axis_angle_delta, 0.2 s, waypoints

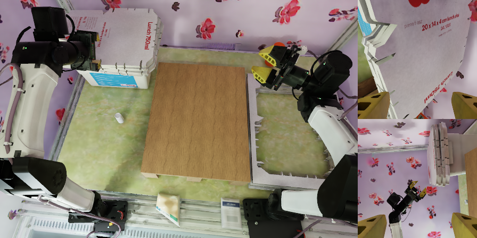R 405 -227 310, 54 84 -1, -3 1 -100, 60. L 468 274 302, 71 -15 -69, 68 -12 72, 57. Camera -6 10 803, 41 1 -91, -1 -100 -2

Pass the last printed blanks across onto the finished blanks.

right position: 0.0 0.0 0.0
left position: -4.2 1.0 -2.0; rotation: 0.19 0.97 0.17 9.4; gripper: 5.6
